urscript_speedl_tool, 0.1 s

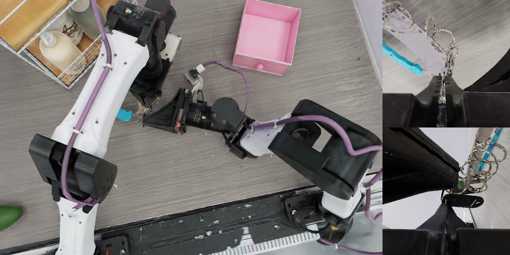R -95 638 128, -97 7 23, 6 100 -4, 2. L -99 638 177, -1 99 -11, 93 -3 -36, 2. Camera 745, 1 99 17, 100 -1 0

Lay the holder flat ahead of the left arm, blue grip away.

speedl(in_tool([0.057, -0.027, -0.095, -0.20, 0.12, -0.02]), a=5) # right
rq_move(255) # right
speedl(in_tool([0.002, -0.023, -0.073, 0.02, 0.38, 0.25]), a=5) # left
rq_move(255) # left
